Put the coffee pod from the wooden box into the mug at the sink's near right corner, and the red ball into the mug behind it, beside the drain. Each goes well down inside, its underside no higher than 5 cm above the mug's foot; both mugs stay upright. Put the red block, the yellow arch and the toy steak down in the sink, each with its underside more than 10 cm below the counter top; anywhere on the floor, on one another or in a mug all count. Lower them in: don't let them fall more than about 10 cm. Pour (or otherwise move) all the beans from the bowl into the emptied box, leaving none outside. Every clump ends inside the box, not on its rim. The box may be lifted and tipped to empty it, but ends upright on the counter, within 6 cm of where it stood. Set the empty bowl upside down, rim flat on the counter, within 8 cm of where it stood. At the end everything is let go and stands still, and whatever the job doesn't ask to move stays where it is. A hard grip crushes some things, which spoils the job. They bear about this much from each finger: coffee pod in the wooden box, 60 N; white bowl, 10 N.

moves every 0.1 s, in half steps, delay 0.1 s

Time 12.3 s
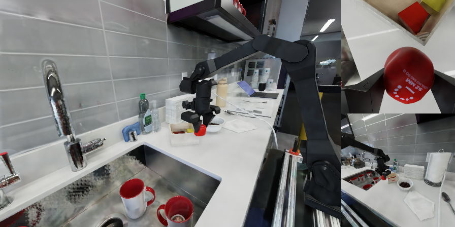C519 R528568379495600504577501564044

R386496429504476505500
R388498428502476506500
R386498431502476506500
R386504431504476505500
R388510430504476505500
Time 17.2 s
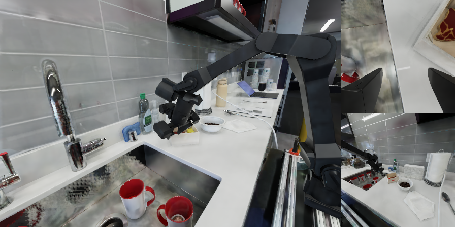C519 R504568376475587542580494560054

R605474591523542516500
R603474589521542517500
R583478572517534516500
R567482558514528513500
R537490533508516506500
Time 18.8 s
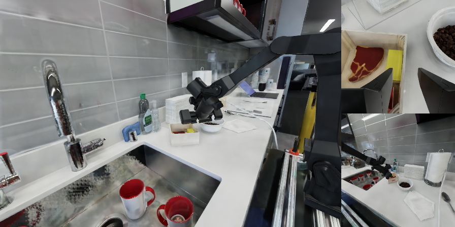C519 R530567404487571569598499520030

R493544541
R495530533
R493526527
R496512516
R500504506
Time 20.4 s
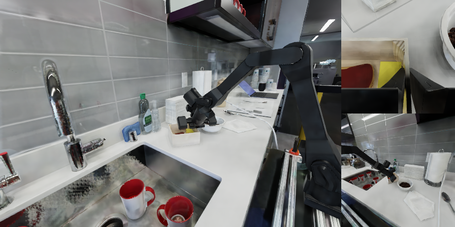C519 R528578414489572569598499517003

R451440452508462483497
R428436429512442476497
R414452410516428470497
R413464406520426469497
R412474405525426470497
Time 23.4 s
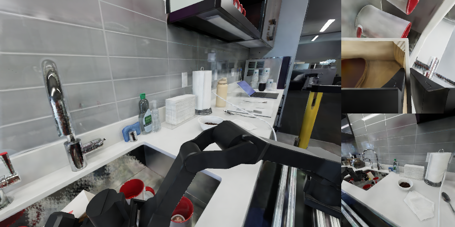C519 R426596303403520511477414455003

R487498499528486511497
R487498498528488511497
R487498499529488513497
R489496499529488513497
R492496500524490512497
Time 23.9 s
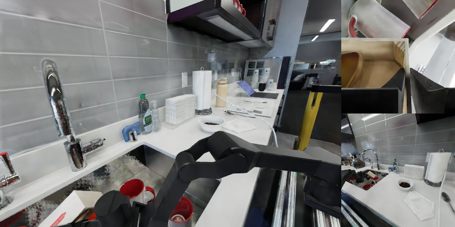C519 R423597302401511502491426434003

R492496500521490508497
R493494498515492508497
R496496499510496505497
hold
hold
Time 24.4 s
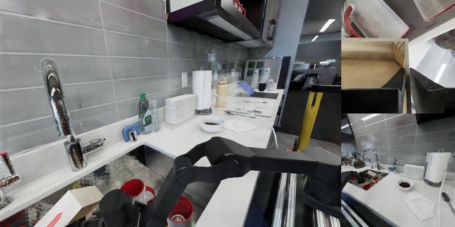C519 R422596303400505496500435424003

hold
hold
R506474505499502496497
R513452511497506490497
R534426530492510479497
R553410545489512470497
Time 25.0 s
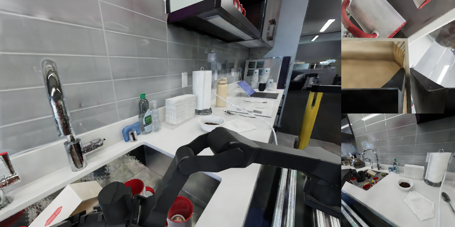C519 R423592303400508498497436424003

R571414565477516463497
R578422577469522463497
R586436588455530467497
R587448594448534471497
R584456599441542482497
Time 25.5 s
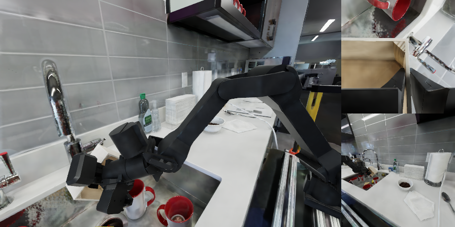C519 R440571319407536509466426443003

R584462603437548485497
R584470605435554492497
R584474605434558496497
R583482609436560502497
R583486607435562506497
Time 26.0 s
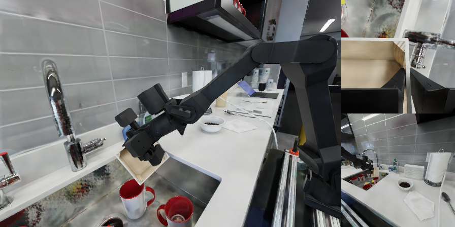C519 R463561348420555525447416516003

R583492609439564511497
R583492609441566513497
R583498609444568516497
R583502609445568518497
R583506609448568521497
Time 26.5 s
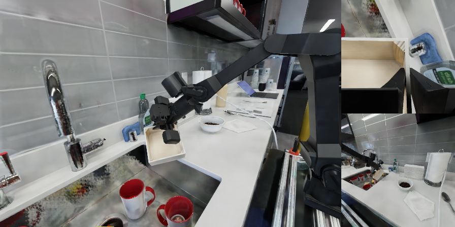C519 R482558372431562537479434572003

R583510609450568523497
R583516609455566523497
R585520607457566523497
R582532605461564524497
R582540603463562523497
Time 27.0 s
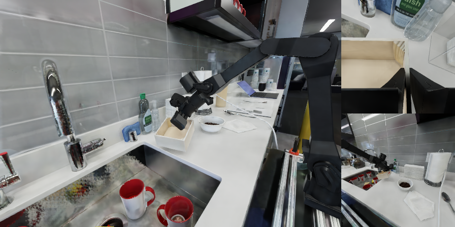C519 R505562402446568550545473585003

R572550590471552521497
R561556576476544517497
R539554547484526511497
R523546529491514507497
R510534512497506503497
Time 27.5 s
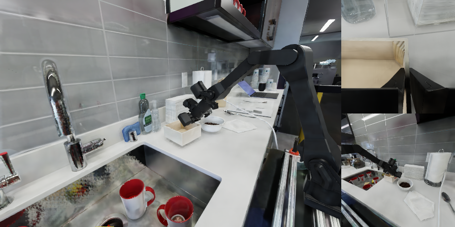C519 R520574420456572554576498565003

R504528505
R502516499
R499506498
R501504498
R502504499
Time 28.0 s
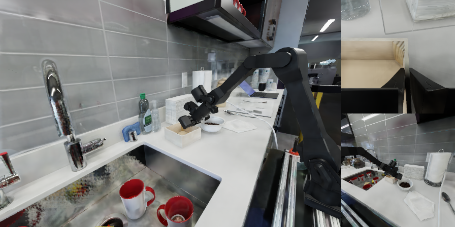C519 R521578421456571554577499564003

hold
R501504498
hold
R501504498
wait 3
R500502500500500500519
R500502500500500500519
R500502500500500500517
R498496501
R499494502
R501496502
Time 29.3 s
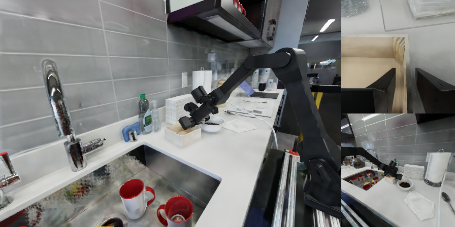C519 R521579421456572554577499564023

hold
R511476487
R523458472
R527438440491512505500
R526430416484522511500
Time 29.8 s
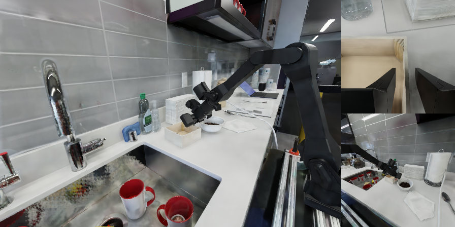C519 R524573417456572554578500563023

R506442398473536520500
R492462394466546526500
R489478420471538523500
R495488447481526514500
R500494479493512504500
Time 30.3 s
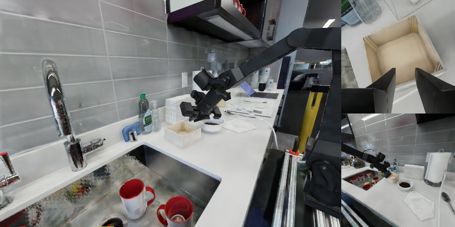C519 R523561395460576551591525534023

R500500492
hold
hold
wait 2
R516502506495512506500
R530502510491524513500
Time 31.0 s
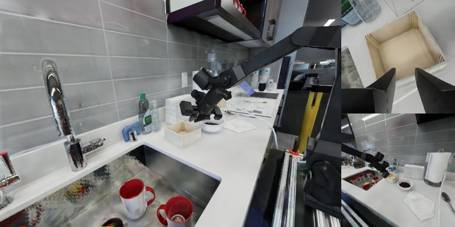C519 R524561393461576551592527530023

R552502516485544521500
R566502521481556528500
R576504524478564533500
R580504525476566534500
R581504527475568534500
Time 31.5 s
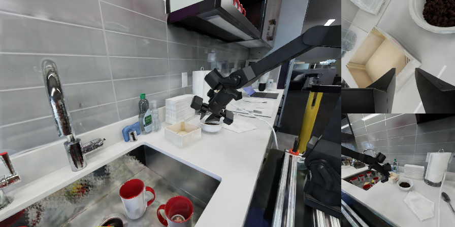C519 R539561398469576556587547485023

R581504527475568534500
R580504525476568534500
R579504523478566533500
R568504518481556528500
R554502516484546523500
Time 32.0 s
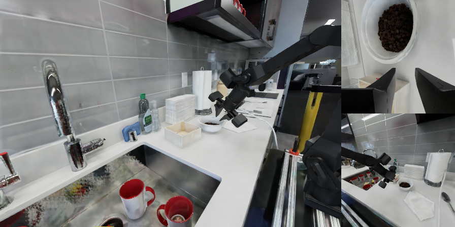C519 R559562404480580556546559433023

R532498511492528515500
R519500507495516510500
R507500502497506503500
hold
hold
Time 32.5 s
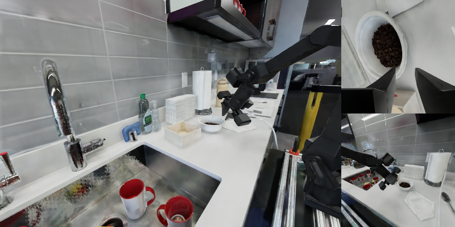C519 R565562406483582555527557423023

hold
hold
R494520514
R489540528
R486558539
R486562544
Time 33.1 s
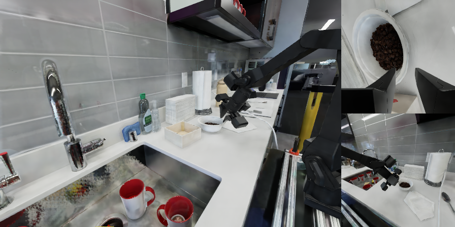C519 R564566409483582555527557423023

R488552537
R491538527
R492530521
R493528519
R495516512
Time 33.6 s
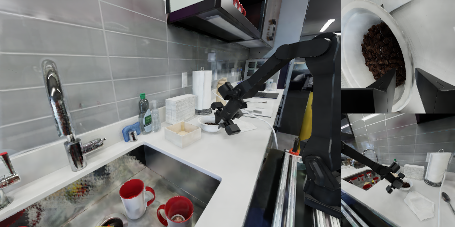C519 R561579417483582554527557422023

R499506504
hold
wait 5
R498498501502500501486
R499500498500500500486
hold
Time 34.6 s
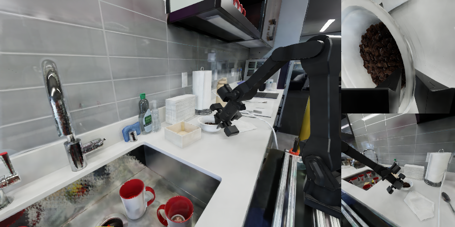C519 R561580418483582555527557423011

hold
hold
hold
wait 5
R500502500500500500507
R500502500500500500507
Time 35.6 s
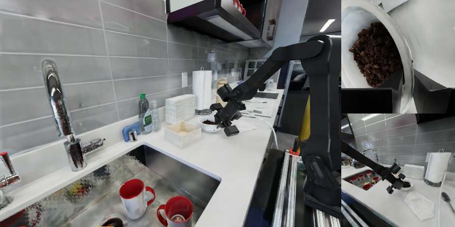C519 R561580418483582554527557422009

R501500502500500500505
hold
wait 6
R500498500500500500492
R500498500500500500492
hold
